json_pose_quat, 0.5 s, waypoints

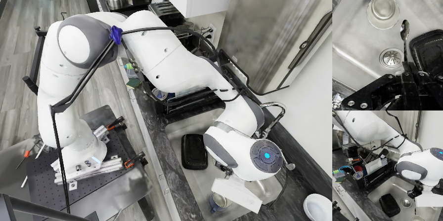R 442 -432 150, 18 13 -97, -51 86 1, 4. Camera 120 -489 841, 32 51 -80, 85 -53 0
{"arm": {"position": [0.442, -0.432, 0.150], "rotation": [0.107, -0.265, 0.958, 0.036], "gripper": 0.004}}

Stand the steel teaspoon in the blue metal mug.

{"arm": {"position": [0.444, -0.474, 0.093], "rotation": [0.110, -0.350, 0.929, 0.045], "gripper": 0.000}}
